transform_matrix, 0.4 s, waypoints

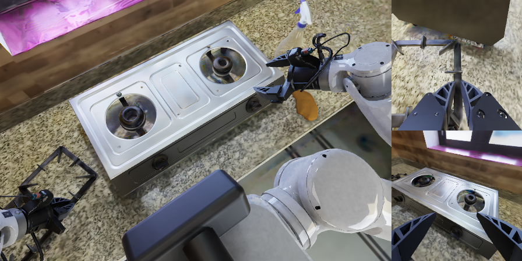R 284 -386 261, 72 34 -60, 46 -89 5, 87. L 340 253 59, 16 -48 -86, -94 -34 2, 17. Camera 47 5 830, 34 -23 -91, -55 -83 1
right matrix: 0.519 0.460 0.720 0.284 0.312 -0.887 0.342 -0.386 0.796 0.047 -0.604 0.261; gripper: 0.087
left matrix: 0.304 -0.939 0.159 0.340 -0.809 -0.343 -0.478 0.253 0.504 0.016 -0.864 0.059; gripper: 0.017

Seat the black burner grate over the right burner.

right matrix: 0.420 0.754 0.504 0.357 0.574 -0.651 0.496 -0.258 0.703 0.081 -0.707 0.256; gripper: 0.069
left matrix: 0.257 -0.956 0.140 0.340 -0.827 -0.292 -0.480 0.228 0.500 0.007 -0.866 0.206; gripper: 0.000
